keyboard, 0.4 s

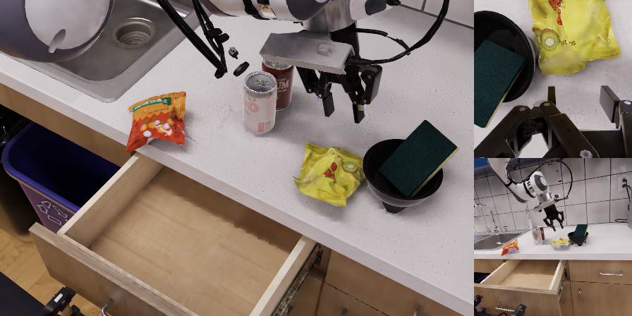R 173 672 684, 23 96 -17, -78 29 55, 50. Camera 953, 0 75 66, 100 0 0

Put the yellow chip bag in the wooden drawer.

> a7 f44 s11
